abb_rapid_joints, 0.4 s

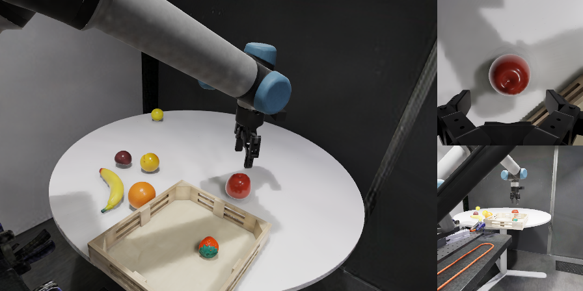R joints -202 -47 73 -116 -90 20, 736 -157 131, 0 0 -100, -67 -74 0, 85. Camera 107 -471 528, 75 47 -47, 58 -81 11
MoveAbsJ [-202.3,-47.5,73.2,-115.8,-89.9,19.5], vmax, fine, tool0;
g_MoveTo 84.6;

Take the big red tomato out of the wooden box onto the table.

Stop;
